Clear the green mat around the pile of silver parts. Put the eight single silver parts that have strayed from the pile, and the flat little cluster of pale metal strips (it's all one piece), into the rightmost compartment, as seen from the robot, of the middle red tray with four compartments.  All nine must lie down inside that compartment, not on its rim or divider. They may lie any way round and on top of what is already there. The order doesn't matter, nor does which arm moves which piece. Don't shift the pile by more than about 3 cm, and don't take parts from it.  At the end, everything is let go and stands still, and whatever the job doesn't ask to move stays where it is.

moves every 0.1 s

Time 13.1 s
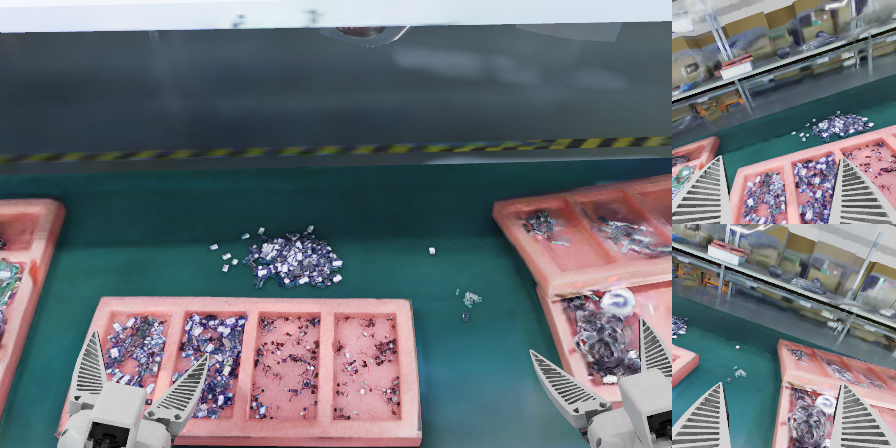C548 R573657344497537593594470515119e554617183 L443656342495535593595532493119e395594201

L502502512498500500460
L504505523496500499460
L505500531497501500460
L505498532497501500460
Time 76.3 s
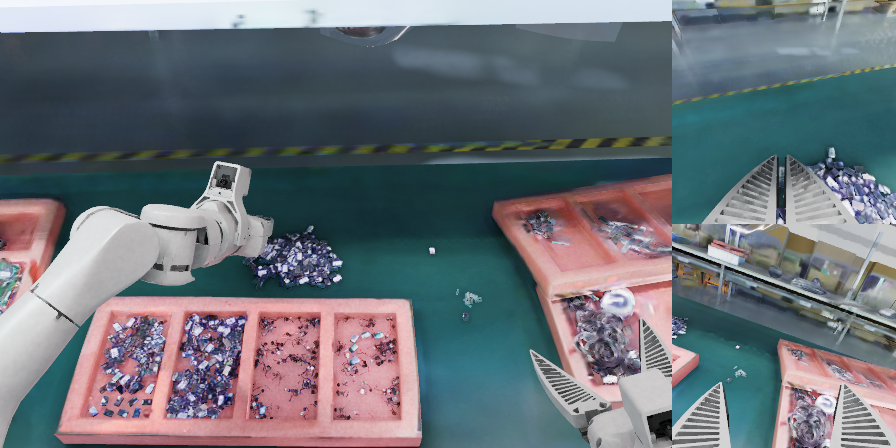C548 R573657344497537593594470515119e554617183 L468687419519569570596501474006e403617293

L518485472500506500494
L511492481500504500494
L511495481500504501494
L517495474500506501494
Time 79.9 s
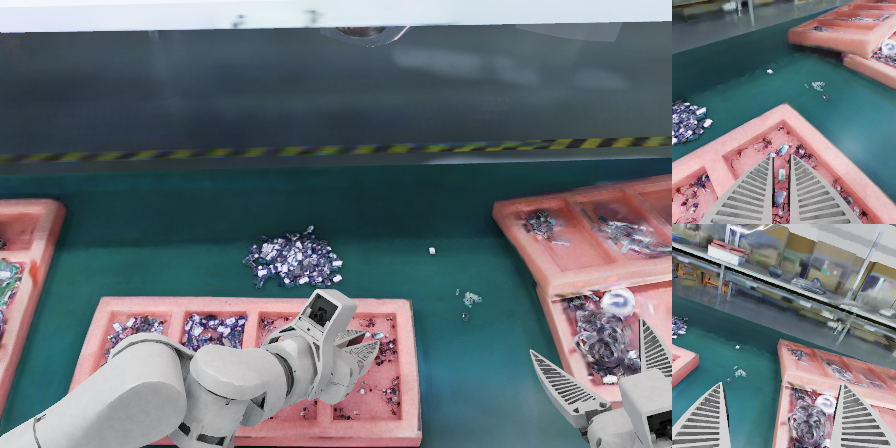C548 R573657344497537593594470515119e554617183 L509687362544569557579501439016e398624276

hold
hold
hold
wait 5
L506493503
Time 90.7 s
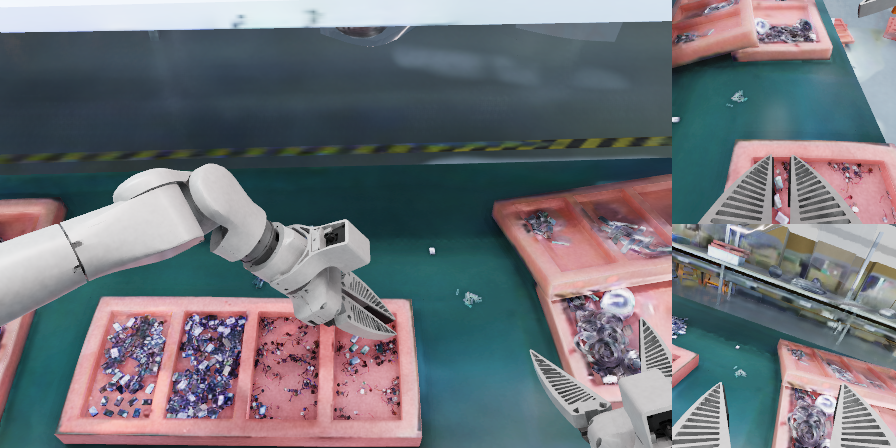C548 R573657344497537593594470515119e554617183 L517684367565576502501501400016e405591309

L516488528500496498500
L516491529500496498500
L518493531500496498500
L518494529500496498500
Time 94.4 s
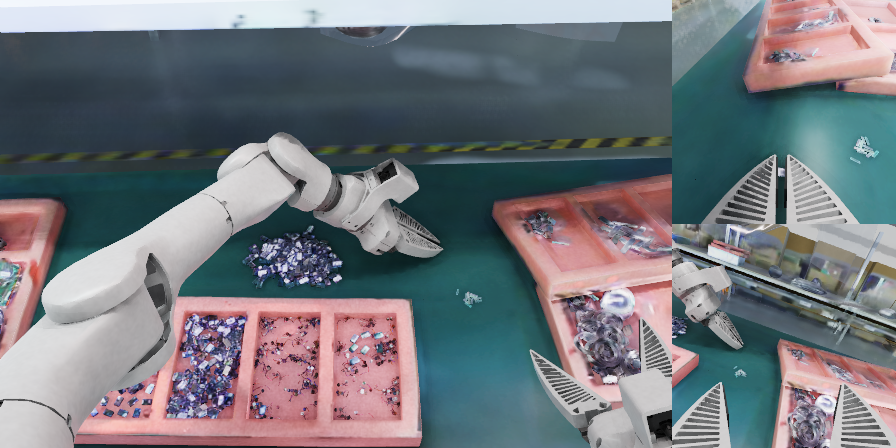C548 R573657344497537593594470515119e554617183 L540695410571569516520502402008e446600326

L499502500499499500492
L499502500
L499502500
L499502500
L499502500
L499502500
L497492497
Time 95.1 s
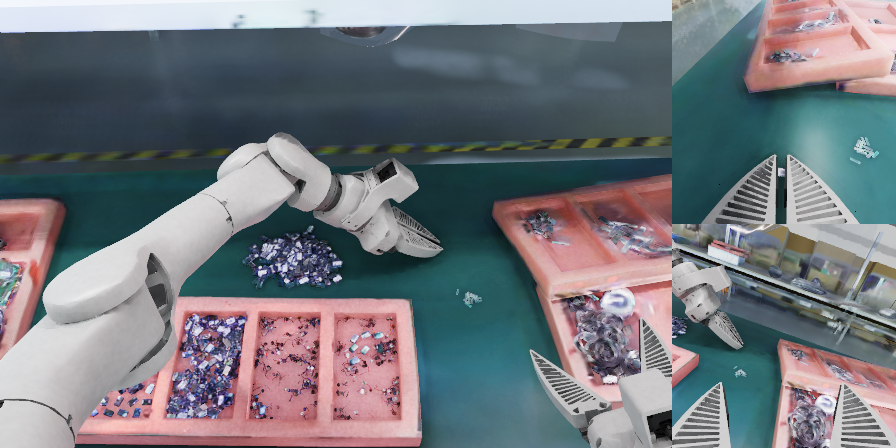C548 R573657344497537593594470515119e554617183 L540694410571569516520501402008e445600326

L496481494
L489475483500497500492
L488481485
L480483474499496501492
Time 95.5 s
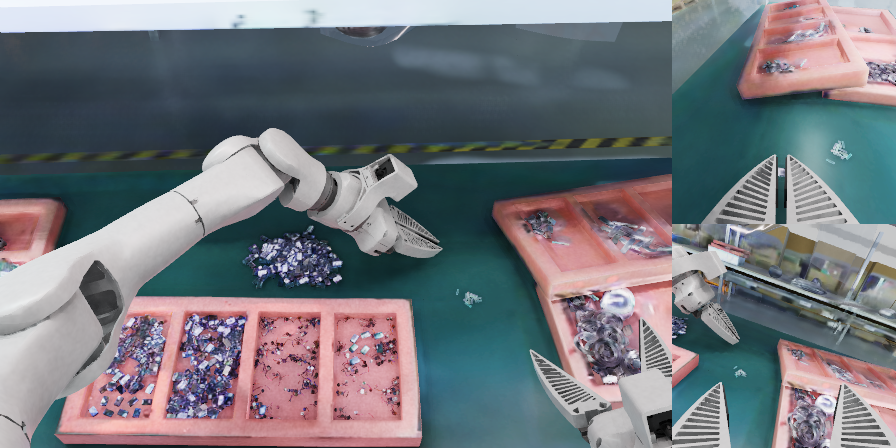C548 R573657344497537593594470515119e554617183 L538686403570569518523502403008e431600323

L480483469499495500492
L477490466500496501492
L478496467499496501492
L486498480499497500492e478508484
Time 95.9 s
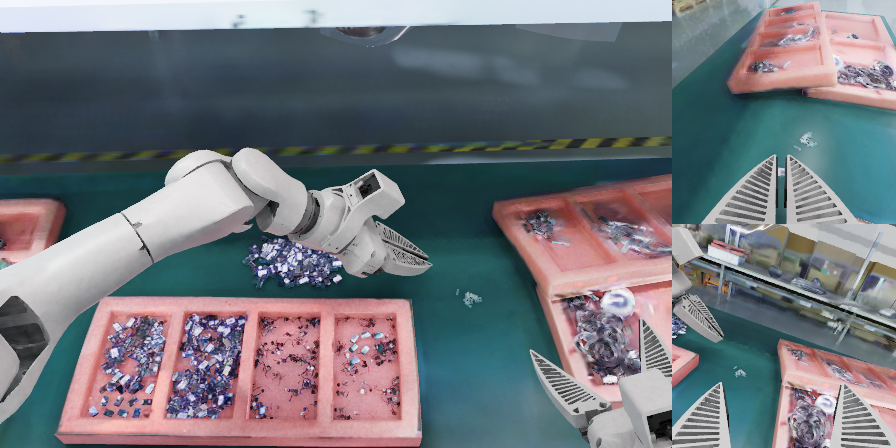C548 R573657344497537593594470515119e554617183 L531681391569569521528501404008e415601314

L486500480500497500492e480509483
L485501471499496500492
L481501465499496501492
L486502479
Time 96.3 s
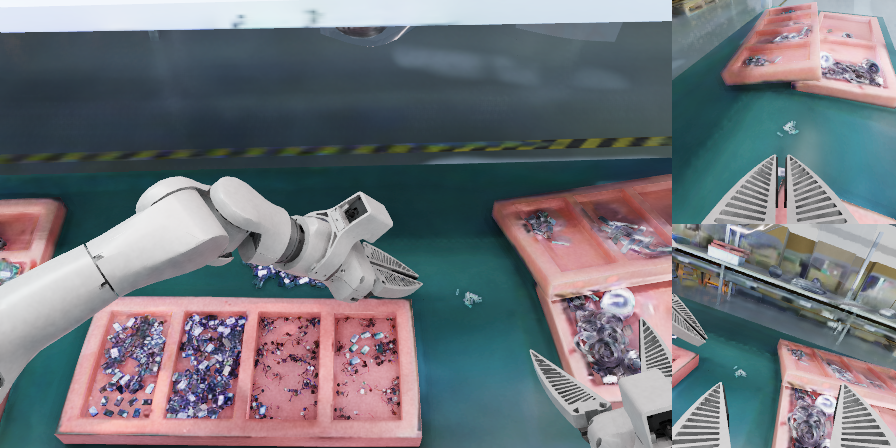C548 R573657344497537593594470515119e554617183 L527680381568569524532502405008e406603306

L486503479499498501492
L484501473499496500492
L481504466499496500492
L487506478
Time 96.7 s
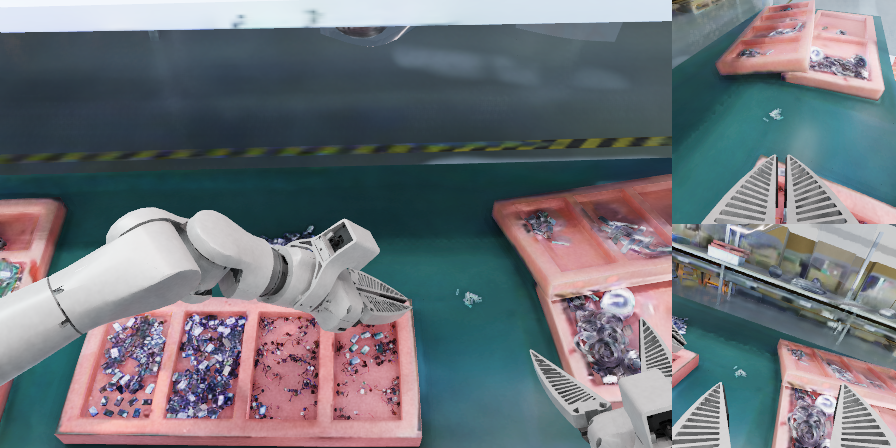C548 R573657344497537593594470515119e554617183 L522681370567569527536501407008e399603298

L487507480500497501492e488505481
L487505478500497500492e486505478
L487512472498498501492
L489509479499497501492
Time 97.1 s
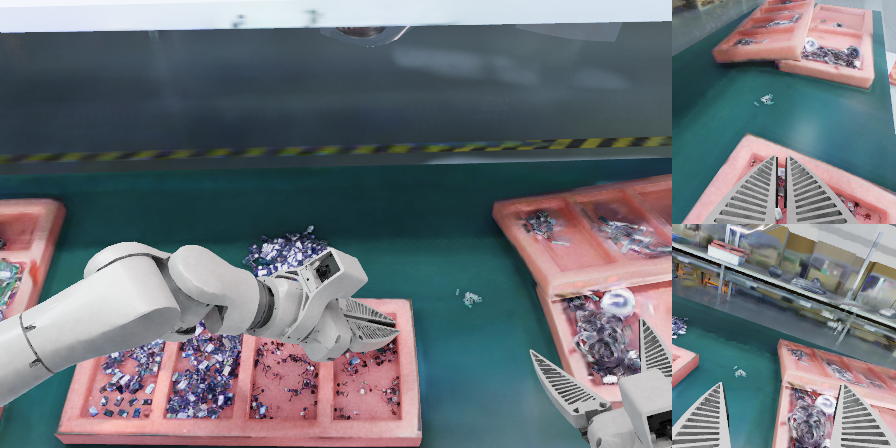C548 R573657344497537593594470515119e554617183 L517683362566569529540501408008e395604290

L492505485
L494506489
L496506493
L497505495
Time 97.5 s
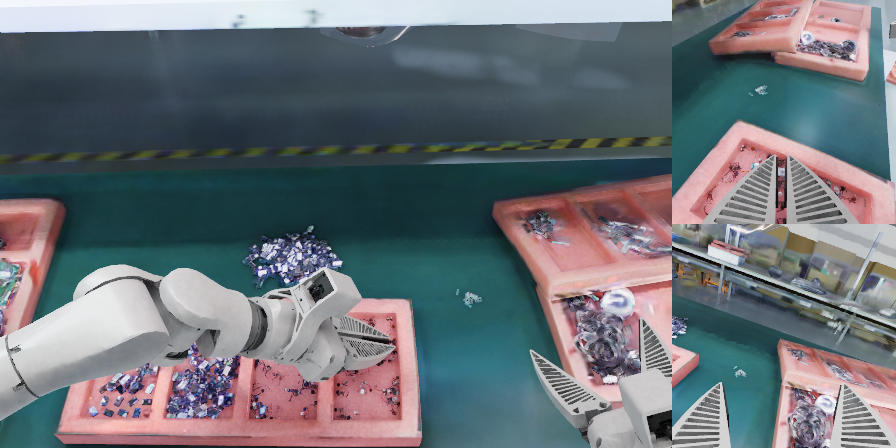C548 R573657344497537593594470515119e554617183 L516685358565570530541501409008e393604287

L497504496
L498504497
L498504498
L498504497
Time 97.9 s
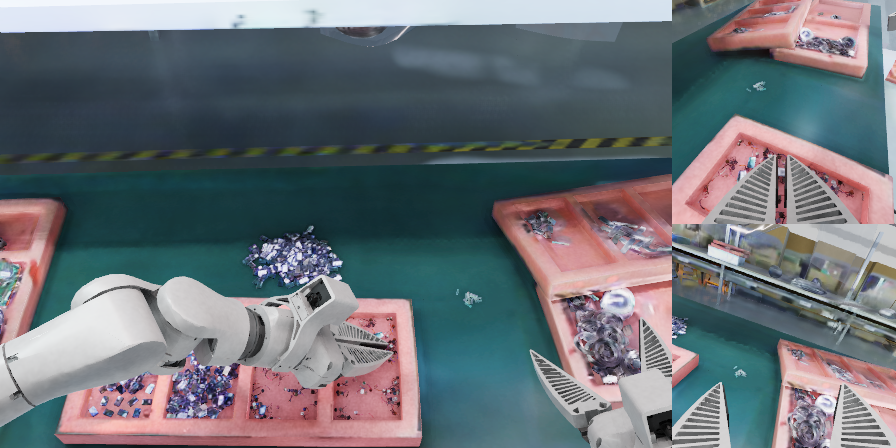C548 R573657344497537593594470515119e554617183 L515687357565570530541501409008e392604286

L498504497
L498503498
L499501499500500500514
L500500500500500500510
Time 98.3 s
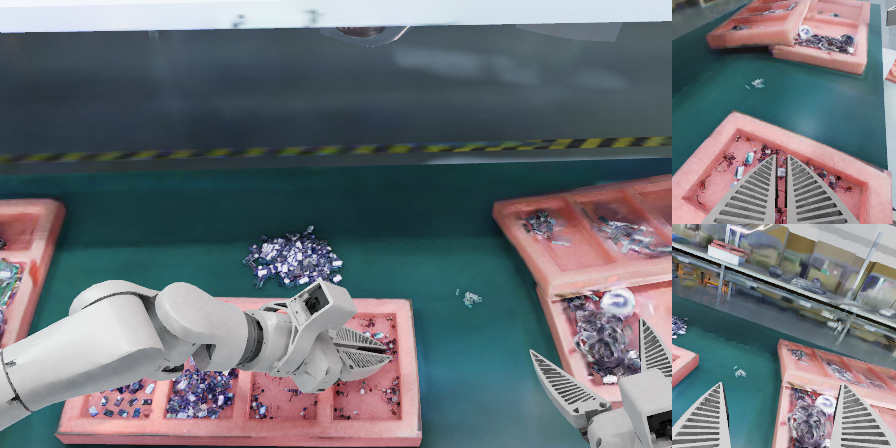C548 R573657344497537593594470515119e554617183 L514688356565570530541501409013e392604285

L500500500500500500508
hold
hold
hold
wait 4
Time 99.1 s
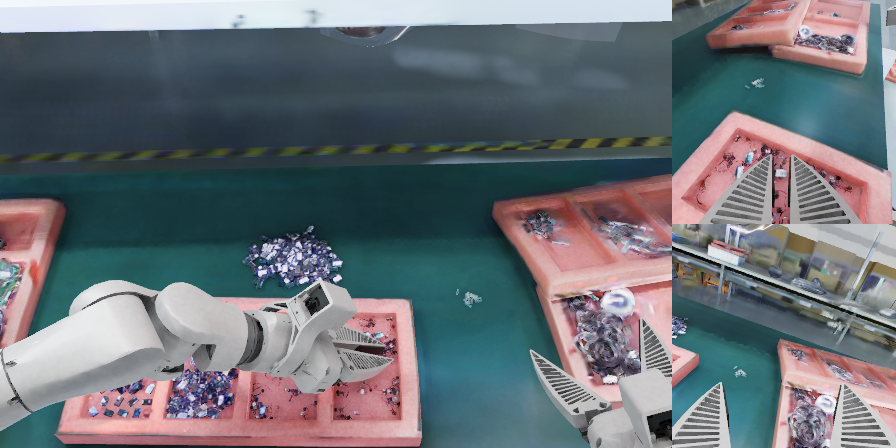C548 R573657344497537593594470515119e554619183 L515688356565570530541501409016e392603284

R494503511500500500460 L496490500
R489506522500500500460 L492480499
R489506525500500500460 L480477499501500499523
R491504523501500500464 L470481497501500498523
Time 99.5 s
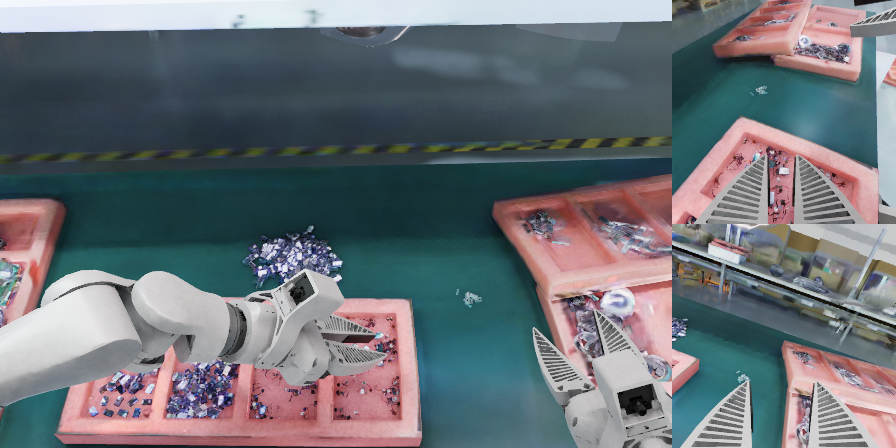C548 R569660351497538592594470516054e556628189 L510680355567568530540501408031e389597281

R492503519501500499473 L471487496501499497513
R491506521496494499495 L473492496e490478474
R489508525491488499500 L473493495500500498500e492477476
R490503530491486498500 L476500491499500498500
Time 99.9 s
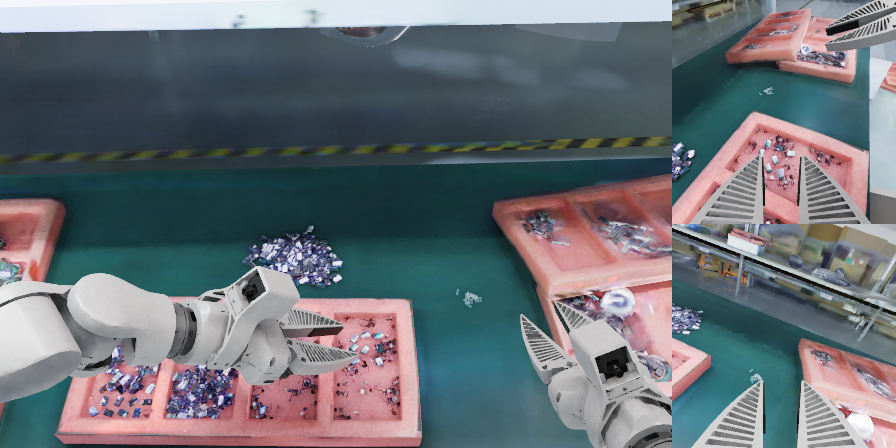C548 R564665359486547587591472529037e564642205 L500676354569565532540501409038e385588271

R490501532491485498500 L476500496500499498500
R491505532490486498500 L478497498
R491505532490486499500e549523584 L480510486497500499500
R491507530490486499500e545509579 L478517481495500498500
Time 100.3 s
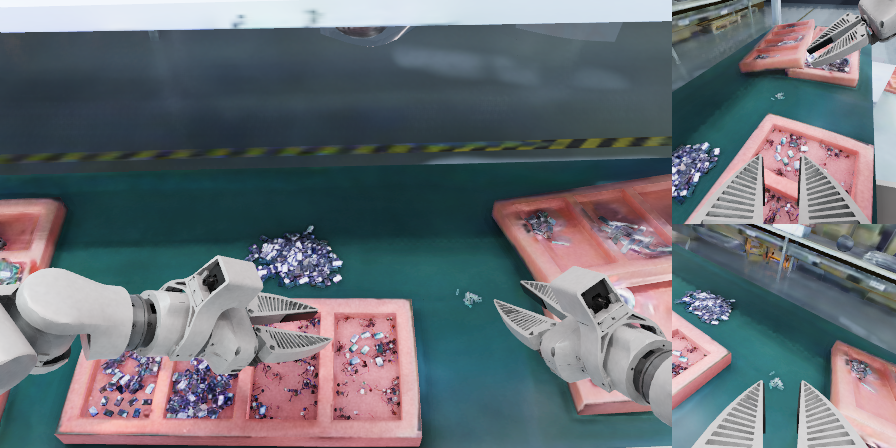C548 R557669369469560574582478553037e583656237 L491670356571562535541505409038e384584262

R495509531490487498500 L475517481495500498500
R493512528489487498500 L469515481496500497500e495523465
R493514526489488498500 L464515481496500497500e495539458
R499506518494493499500 L476511488496498497500
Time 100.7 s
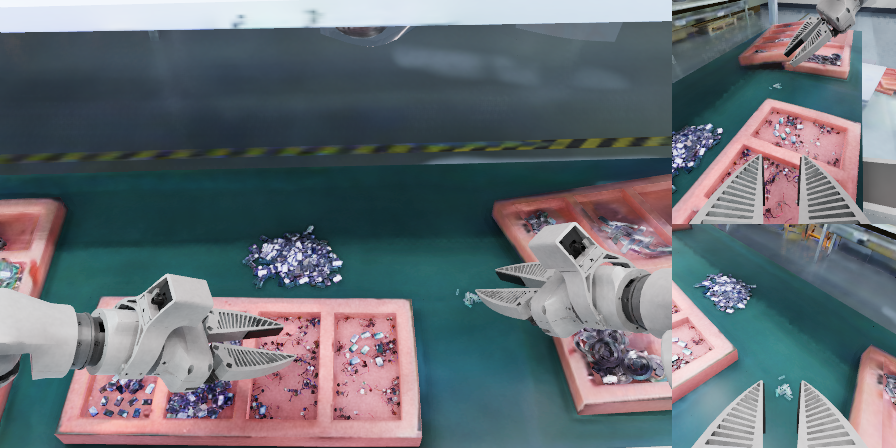C548 R554675378459571557571486569037e596653262 L480672351573560533539502408038e383591250

R501505514495495499500e521486527 L478503495499498497500
R494511511493492500500e524483530 L469498496501499497500
R501513515492492498500 L464499494500499496500e502521471
R503506512496496498500 L478501496499499497500e502517482
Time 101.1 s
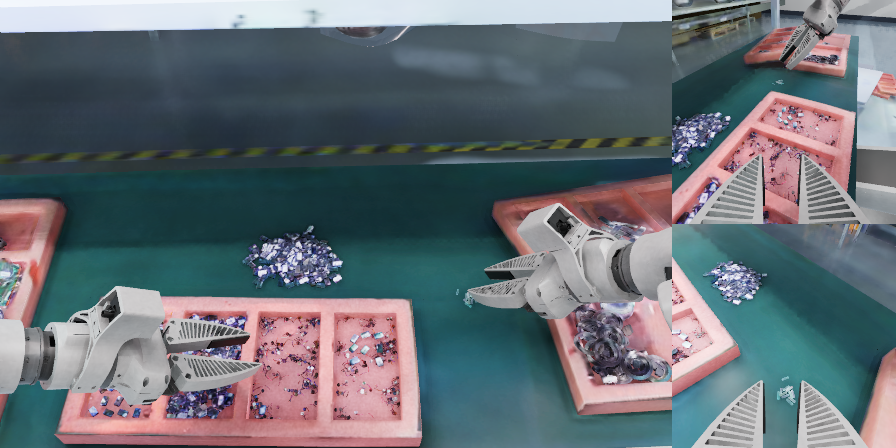C548 R552680382455577545564493576037e603647273 L469672348575557533540501408038e384598241

R501505510496496499500 L478496500500498497500
R496511506494494500500e515484520 L473493499502499497500
R499509508495495500500e517482520 L473497497501499497500
R506506510497497499500 L478498497
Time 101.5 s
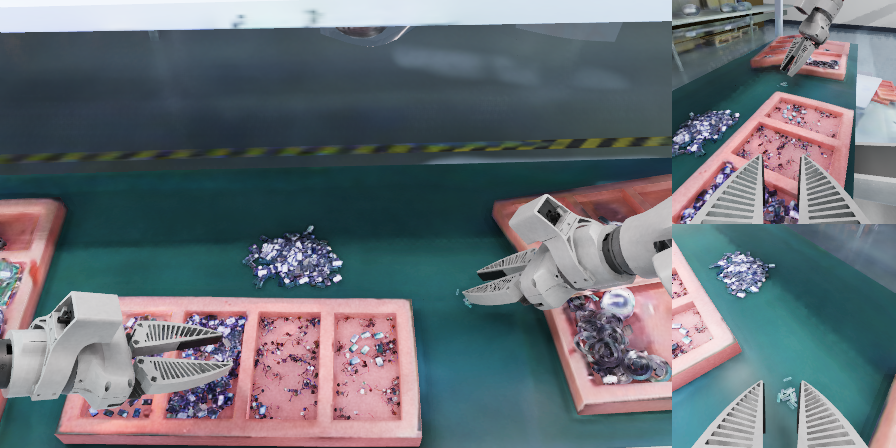C548 R551685384452580536559499581037e607643280 L460670347577554535541501409038e385600236

R503505508497497499500 L482498499500499499500
R499506504 L490499500
R499506503e507494502 L496500500
R498508501e508495499 L498499501e498492502
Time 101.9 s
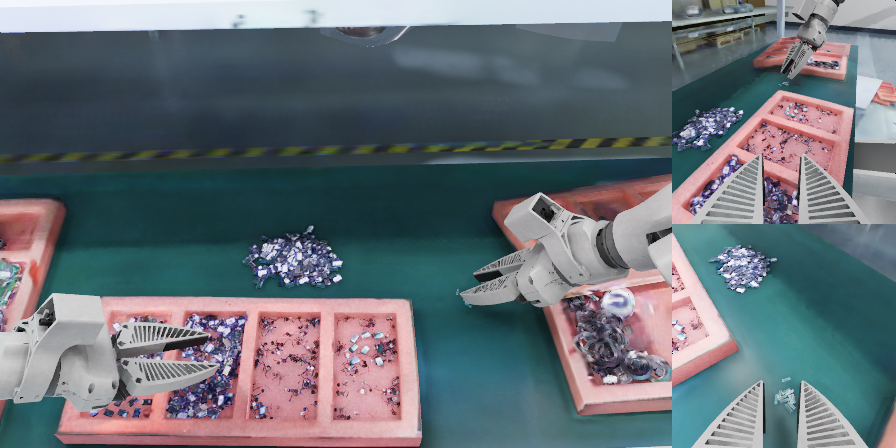C548 R550688385451581533557501582037e608640283 L457669347577553535541501409038e385600235

R503506503 Le498492503
R501505502
R500505501
R499506501
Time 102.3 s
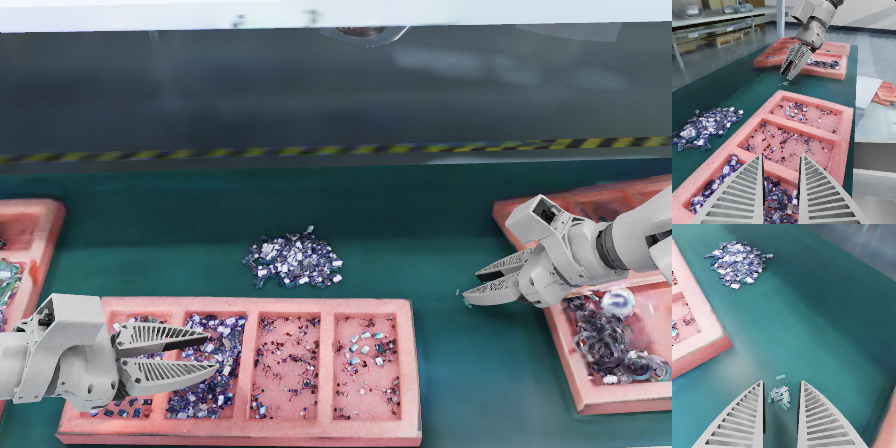C548 R551690386452581534557500582037e609640283 L456669347577553535541501409038e384599236

R498507500
R498506499e504498498
R499504499e505497499
R502502500
